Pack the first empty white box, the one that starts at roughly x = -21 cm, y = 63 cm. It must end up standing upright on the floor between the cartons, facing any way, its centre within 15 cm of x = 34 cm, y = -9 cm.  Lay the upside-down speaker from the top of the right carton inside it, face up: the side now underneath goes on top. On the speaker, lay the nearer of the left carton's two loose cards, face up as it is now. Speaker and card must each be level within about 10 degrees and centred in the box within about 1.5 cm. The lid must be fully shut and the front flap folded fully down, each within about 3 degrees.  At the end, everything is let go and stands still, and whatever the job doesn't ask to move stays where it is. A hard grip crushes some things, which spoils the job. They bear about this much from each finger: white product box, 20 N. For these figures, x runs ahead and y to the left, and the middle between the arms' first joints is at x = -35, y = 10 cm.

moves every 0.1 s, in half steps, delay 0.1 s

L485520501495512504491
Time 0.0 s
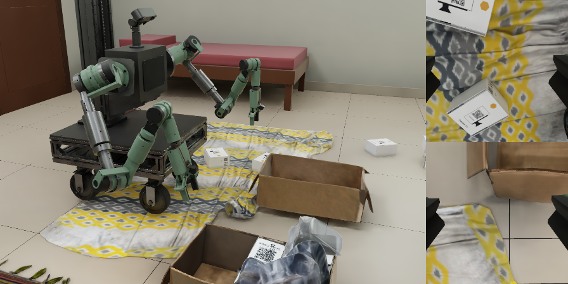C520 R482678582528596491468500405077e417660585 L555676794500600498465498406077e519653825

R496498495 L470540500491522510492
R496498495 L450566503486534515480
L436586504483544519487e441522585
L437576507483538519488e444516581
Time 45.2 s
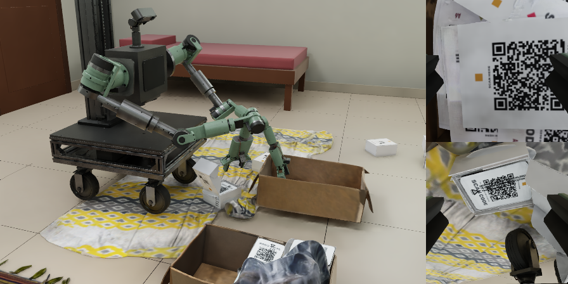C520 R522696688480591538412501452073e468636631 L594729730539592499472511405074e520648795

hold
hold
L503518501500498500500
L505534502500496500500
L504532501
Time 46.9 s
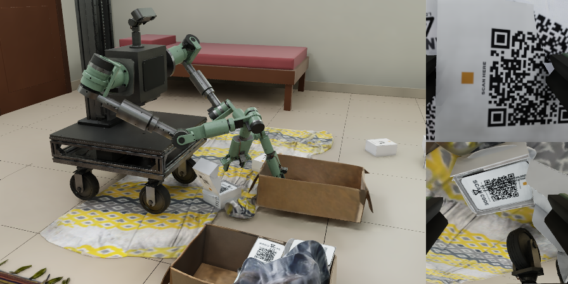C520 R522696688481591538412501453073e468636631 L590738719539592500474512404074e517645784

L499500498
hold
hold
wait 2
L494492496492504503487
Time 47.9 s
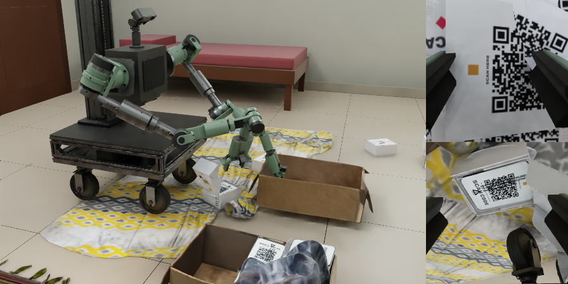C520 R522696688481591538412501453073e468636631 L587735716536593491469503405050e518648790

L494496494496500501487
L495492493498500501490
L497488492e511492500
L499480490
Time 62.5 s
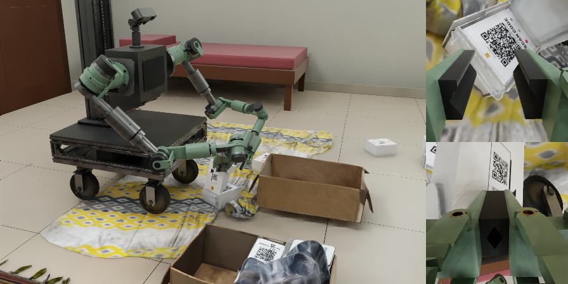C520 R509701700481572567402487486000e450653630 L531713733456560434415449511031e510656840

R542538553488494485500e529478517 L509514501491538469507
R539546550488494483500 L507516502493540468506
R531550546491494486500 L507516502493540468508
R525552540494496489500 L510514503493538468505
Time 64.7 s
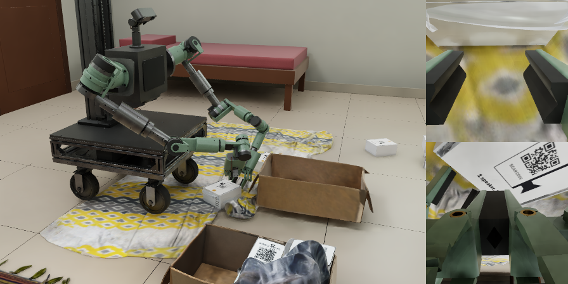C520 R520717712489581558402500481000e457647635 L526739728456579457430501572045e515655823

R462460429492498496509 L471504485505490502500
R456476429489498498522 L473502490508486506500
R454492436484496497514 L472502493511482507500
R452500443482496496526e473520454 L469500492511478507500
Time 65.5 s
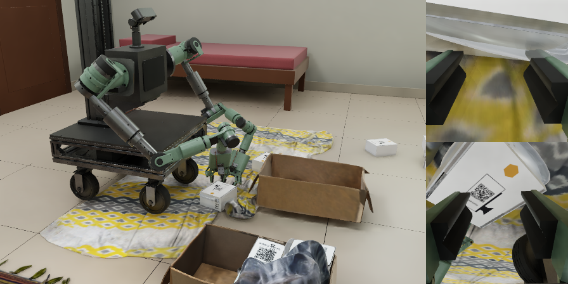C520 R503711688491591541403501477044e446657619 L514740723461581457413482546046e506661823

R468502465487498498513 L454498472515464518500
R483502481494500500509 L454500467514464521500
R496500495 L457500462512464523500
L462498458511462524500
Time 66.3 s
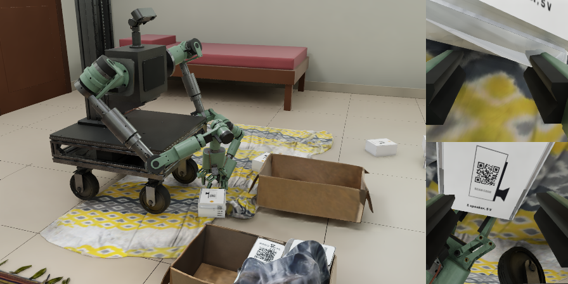C520 R497711682492594534403500475060e443659615 L496739705458574448418445487046e490667814

L481498445501464527500
L484498472500476519500e489504504
L487492494499486509500e498502524
L504472524502492499500
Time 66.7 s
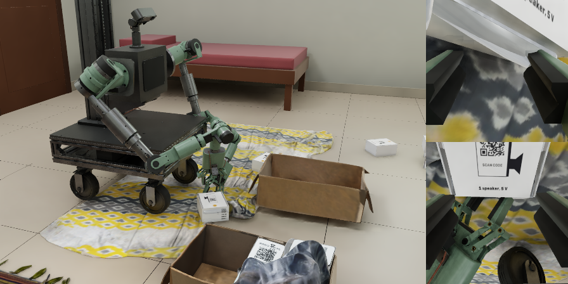C520 R497711682492594534403500475060e443659615 L493739698459569440430434472046e486669813

L517452541502492493500
L538420552505488485500
L551398567509484482500
L560388572510484480500
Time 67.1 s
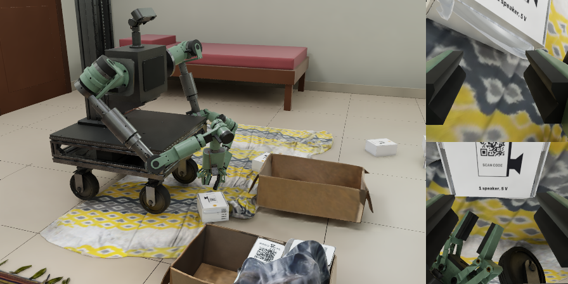C520 R497711682492594534403500475060e443659615 L499721708471573438428441463046e485669825

L565382570510482480500
L590394562510478475500
L607404551512478473500
L629430529512478473500
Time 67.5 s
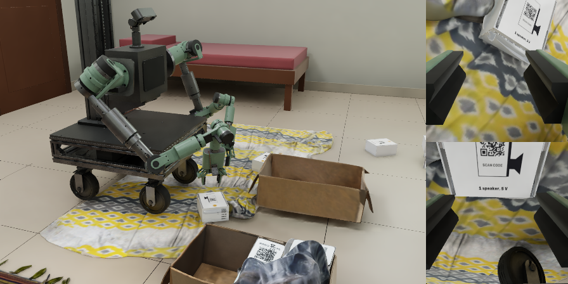C520 R497711682492594534403500475060e443659615 L517699722494582443427457447046e492666830

L646454510512476474500
L653468495512476474500
L655478488512476473500e550480444
L659482486510476473500e545478442
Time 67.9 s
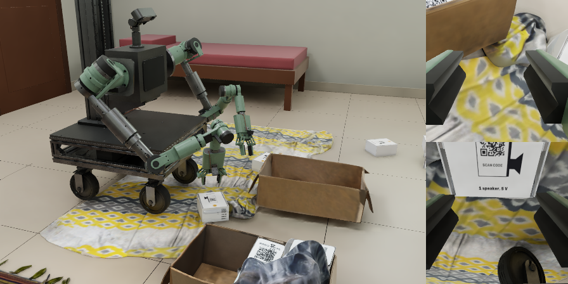C520 R497711682492594534403500475060e443659615 L551692723521585452432478430046e505661822

L655484488510476475500
L652488486511478477500
L650494485511480477500
L634520482509482482500
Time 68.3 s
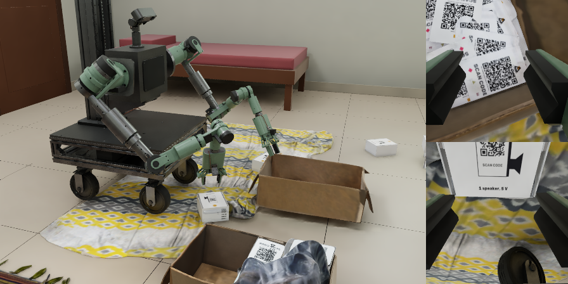C520 R497711682492594534403500475060e443659615 L584690721543583465443495418046e514656812

L620546479505486485500
L598568478503492490500e507490459
L577588479e501492460
L564596477
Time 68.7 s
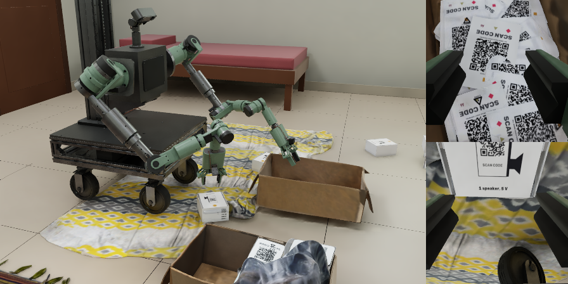C520 R497711682492594534403500475060e443659615 L605705716551581471449501414046e519651803

L558598479
L543574485
L530550489
L516524492
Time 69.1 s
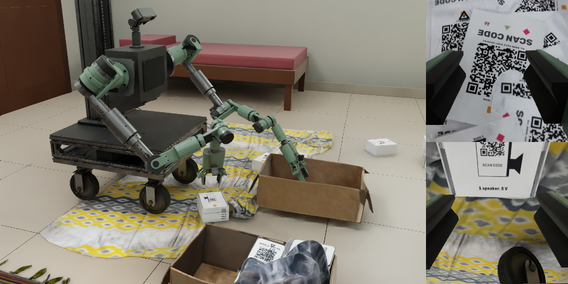C520 R497711682492594534403500475060e443659615 L616722713551581471449501414046e520649796

L504502494
L500500500
hold
R497514522504502499500 L503516501501496497500
R493528545506502500500 L506532500501494497500
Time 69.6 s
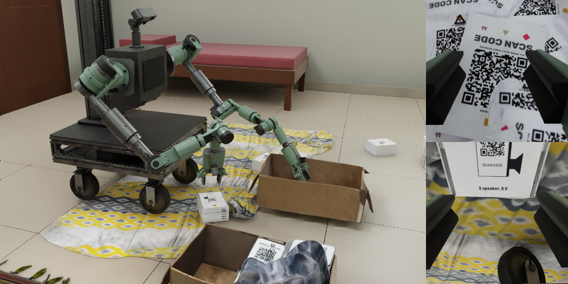C520 R497712682492594534403501476060e443659616 L617723713552581471450501413046e520647793

R487544566510504503500 L506542498502494499491
R483554589514506504500 L504550501503492501491
R484564576511506502500 L503534497500496500492
R488570557507504502500 L502526499
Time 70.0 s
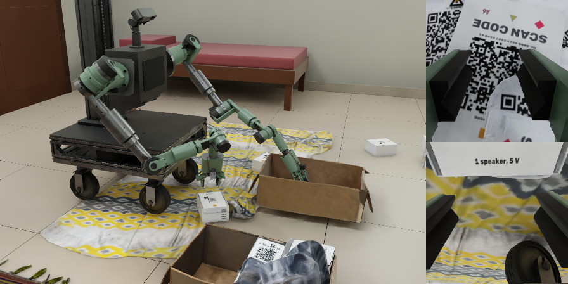C520 R494723699492590542402501481060e437662623 L617733713553581475454502411035e519646788

R493568528 L500512500
R499566504e496502495
R499538485500496500500e506498481 L502500512500506500500
R500514470500490500500 L505502521500512500500
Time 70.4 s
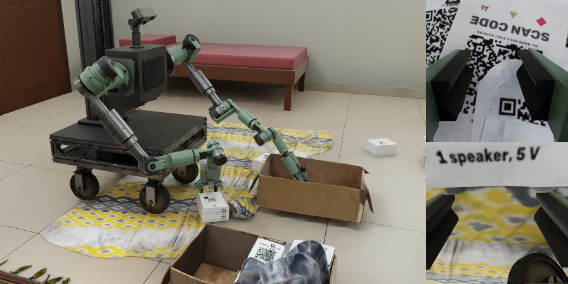C520 R493736702491590543402500481060e435664625 L618734712553581474453502412035e519646787

R494506460500480500500 L505502526500512500500
R487500456500470500500 L505500526500512500500
R489502440492462496500 L502498516500506500500e513500530
R492502429490456495500 L502492506e510496518
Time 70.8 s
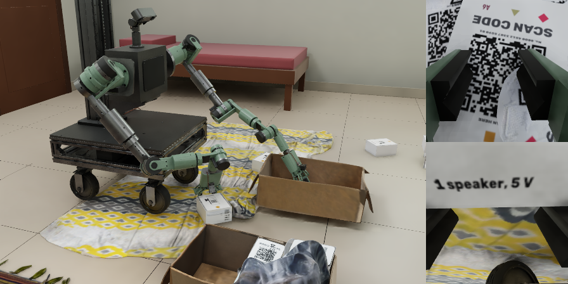C520 R490737693483590540408501460060e439662619 L619733717551580469445503416035e520648795

R499504418487450492500 L494468508
R508506410483446487500 L484446510
R515502423485452486500 L466424525
R520502431487460488500 L451410543
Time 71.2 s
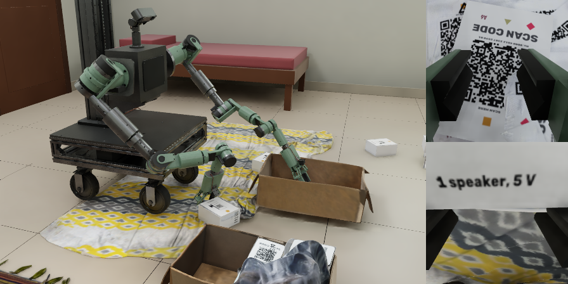C520 R490738677478594524427501431061e445658614 L615724718551580469445503417035e521649802

R539504444487478488500 L440404553
R560504447486496484500 L432410564
R577502441484500478500 L431408563
R585504434483500476500 L435412561e477516548
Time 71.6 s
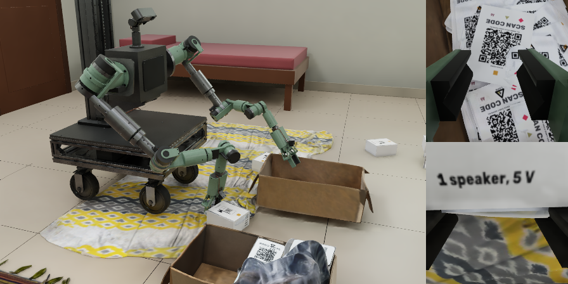C520 R500739664486598511438500422061e449654610 L602704729551580469445503417035e518653817

R587504433485498482500 L449436548e480512528
R585502434488498485500 L465458532
R577498441493500492500 L484478514
R566498447 L498496505
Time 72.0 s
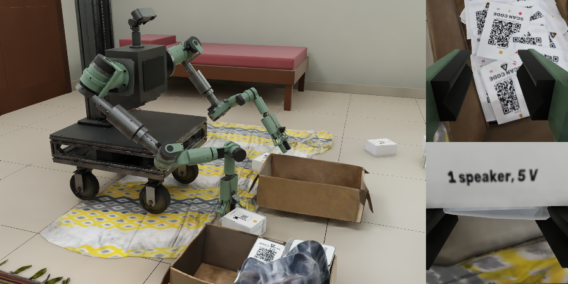C520 R520740648499600501439500421061e455649607 L592690737551580469445503417035e515655824

R548498451499486498500
R532498453501470497500
R505490477500482500500
R485480501500494500500
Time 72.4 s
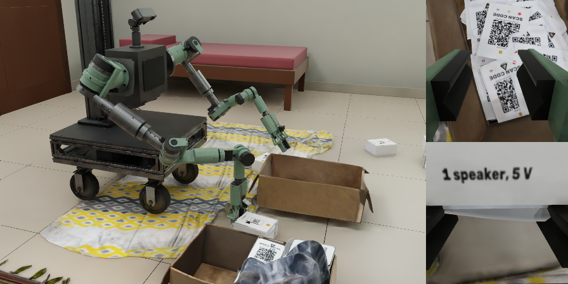C520 R527739640500600501449501414061e459645605 L592690737551580469445503417035e515655824

R484446508
R489414504
R489392504
R491374505
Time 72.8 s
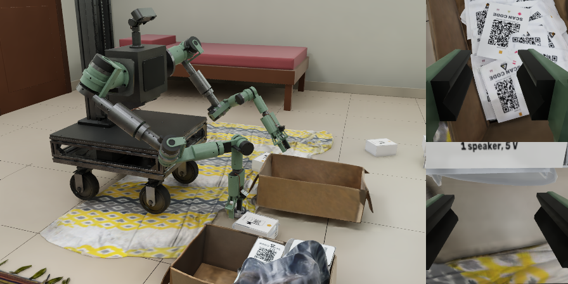C520 R523722641499600501451500413061e459643600 L592690738551580469445503417035e515655824

R495406504
R496438501e508492506
R498468501e501502510
R499494503
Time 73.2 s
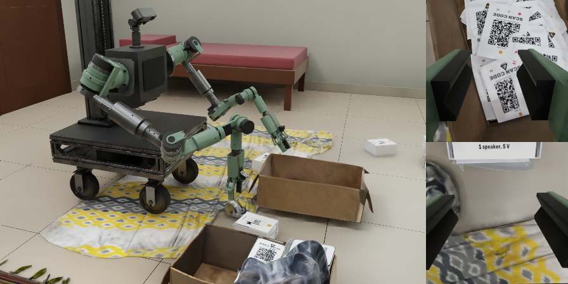C520 R523707641500600501450501413061e462639597 L592690738551580469445503417035e515655824

hold
hold
hold
hold
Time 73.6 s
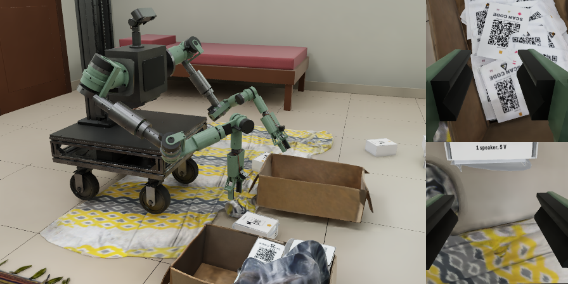C520 R523707640500600501450501414061e462639598 L592690738551580469445503417035e515655824

hold
hold
hold
hold
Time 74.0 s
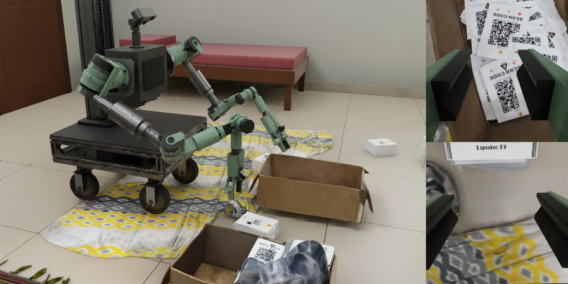C520 R523707640500600501450501413061e462639598 L592690738551580469445503417035e515655824

hold
hold
hold
hold
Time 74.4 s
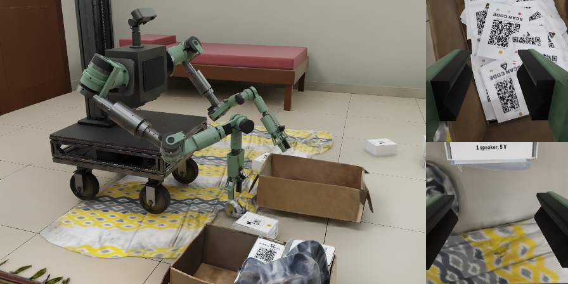C520 R523707640500600501450501413061e462639598 L592690738551580469445503417035e515655824

hold
hold
hold
hold
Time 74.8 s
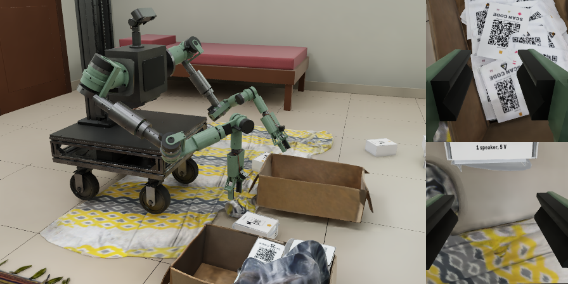C520 R523707640500600501450501413061e462639598 L592690738551580469445503417035e515655824

done
